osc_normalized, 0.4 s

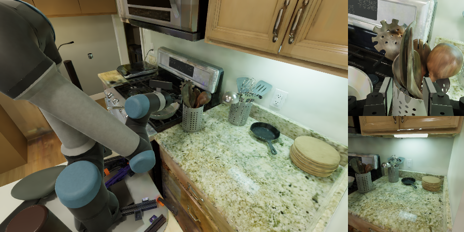R 474 157 282, 86 39 -33, 43 -90 8, 31. Camera 72 -381 664, 47 65 -59, 81 -59 0

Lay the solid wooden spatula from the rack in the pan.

[0.004, -0.002, -0.003, -0.010, 0.006, 0.011, 0.27]
